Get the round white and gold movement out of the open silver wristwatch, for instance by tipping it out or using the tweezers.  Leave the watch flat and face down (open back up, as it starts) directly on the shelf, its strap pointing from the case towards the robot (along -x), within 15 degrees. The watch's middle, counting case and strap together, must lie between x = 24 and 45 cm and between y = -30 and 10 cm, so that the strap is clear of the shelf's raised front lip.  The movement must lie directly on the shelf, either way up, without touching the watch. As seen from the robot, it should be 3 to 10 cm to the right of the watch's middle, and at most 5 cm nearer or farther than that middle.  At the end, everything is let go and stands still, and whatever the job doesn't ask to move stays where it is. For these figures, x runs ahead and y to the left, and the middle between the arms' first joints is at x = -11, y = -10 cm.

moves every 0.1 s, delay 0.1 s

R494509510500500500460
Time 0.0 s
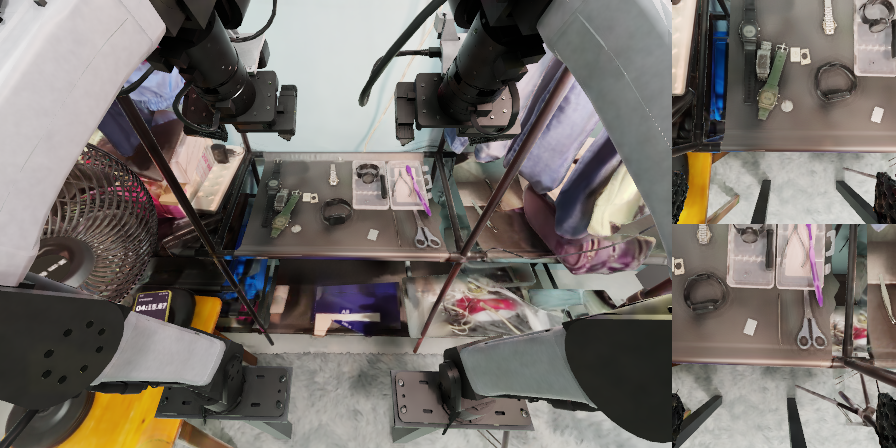C551 R533568343499588547600501499094 L468567346503588548600498497094

R488519520500500499460
R482528529501499499462
R486522525501500499483
R488518528503502499491
R487516531505503500500
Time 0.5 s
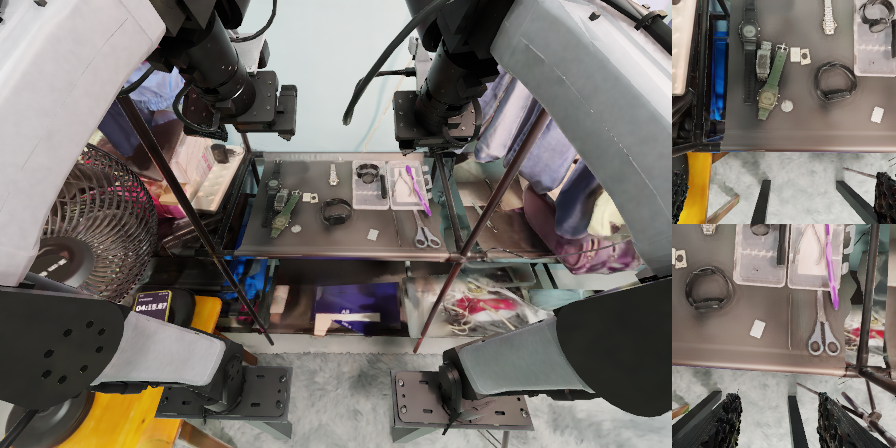C551 R528576348498590544600501503039 L468567346503588548600498497094

R484524534505503499500
R488520527503503499500
R488519529504503499500
R488518531505503500500
R484524534504502500500
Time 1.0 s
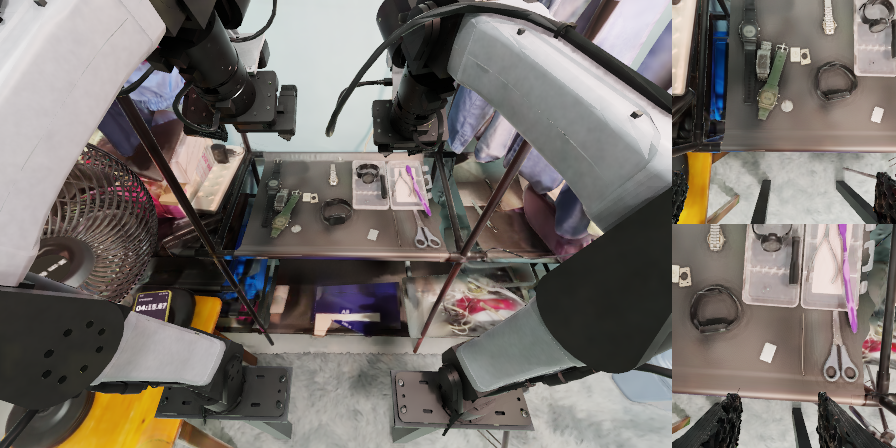C551 R522584357498589545600501503039 L468567346503588548600498496094

R488520527503502499500
R487520528504502499500
R487521529504502499500
R484525534504502499500
R488522527503503499500
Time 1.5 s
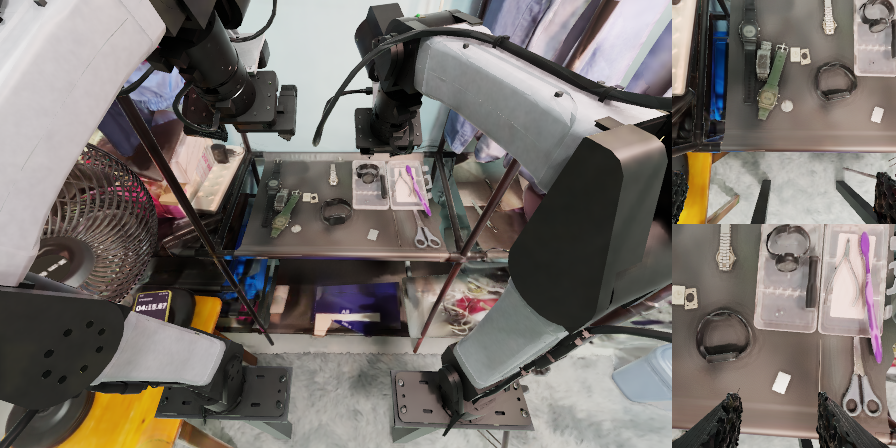C551 R515594368497589546600501504039 L468567346503588548600498496094

R488521527503503499500
R486520528504503499500
R483525533504502499500
R487519527504502499500
R487515530505502500500
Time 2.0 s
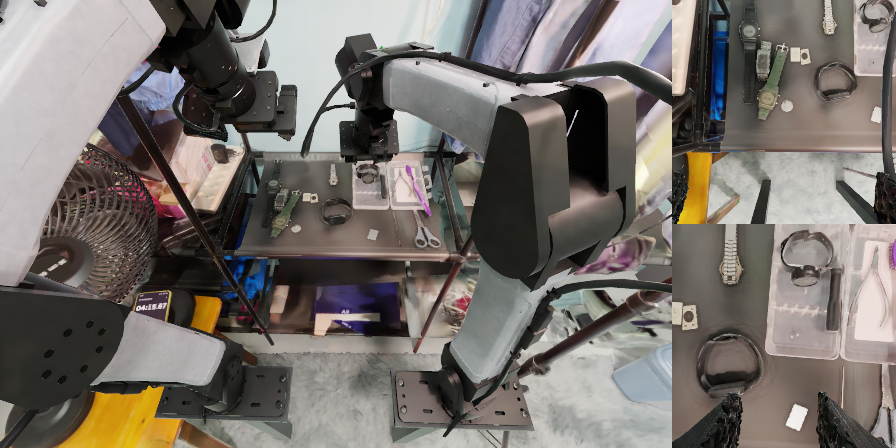C551 R510605376498590545600500504039 L468567346503588548600498496094

R485511533506502501500
R481516539506502500500
R485513531505502500500
R485514530505502500500
R484513532505502500500
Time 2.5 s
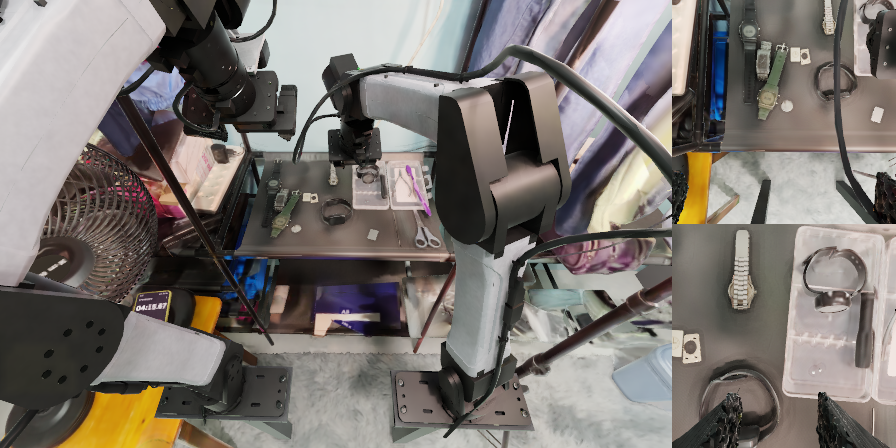C551 R505615385498590545600500505039 L468567346503588548600498496094

R480516538506502500500
R485514530505502500500
R486517527504502500500
R485517529504503500500
R483518534504502500500
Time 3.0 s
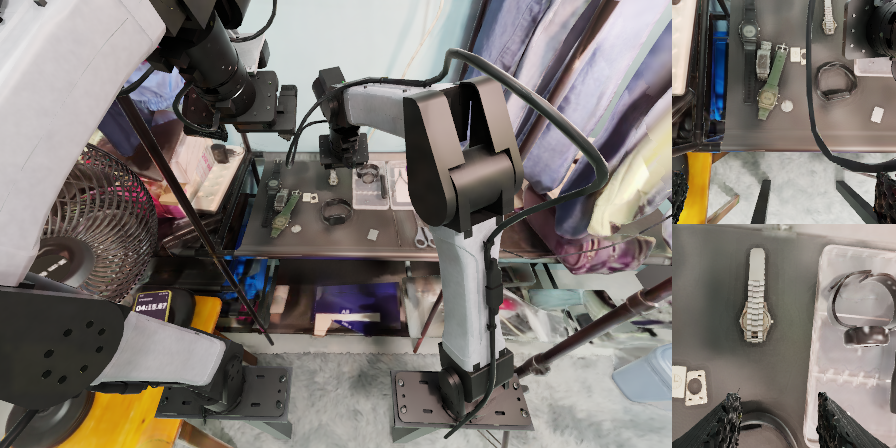C551 R499623395497589546600500506039 L468567346503588548600498496094

R486517527503502500500
R490519519500502499500
R493516515499502499500
R493515513
R496513506498502499500
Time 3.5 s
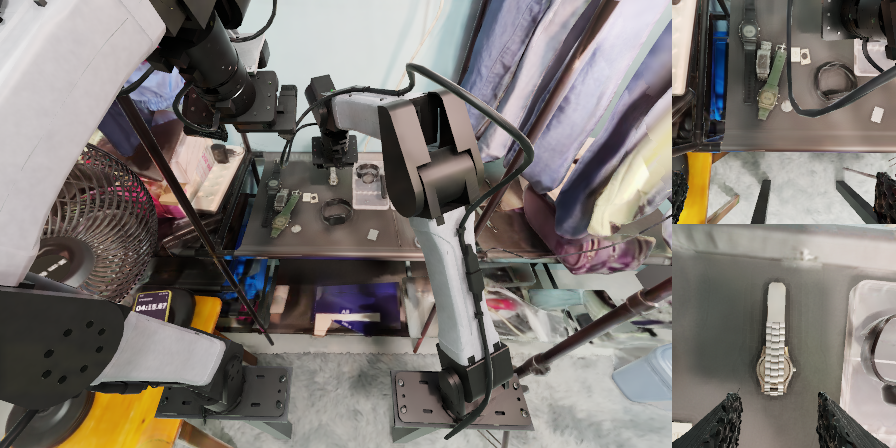C551 R495630403497589546600501506039 L468567346503588548600498496094

R498514502497502499500
R498512502496502500500
R499512501496502499500
R499514499495502499500
R500516497494502499500
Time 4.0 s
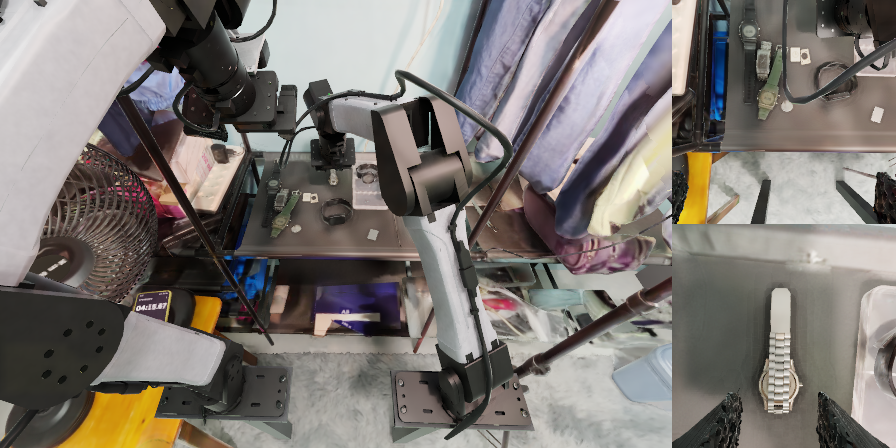C551 R494633404498589545600500505039 L468567346503588548600498496094

R500516497494502500500
R500515498494501500500
R500511498495501500500
R500508498496501500500
R500506497497501500500
